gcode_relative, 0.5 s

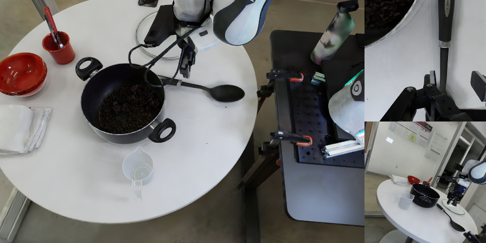R 446 -140 109, 0 0 -100, -22 -98 0, 51. Camera 431 378 775, 3 -45 -89, -100 -7 0

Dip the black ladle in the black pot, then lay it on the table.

G91 G1 X1.7 Y-0.1 Z-36.9 A0.0 B0.0 C0.0 S51.3
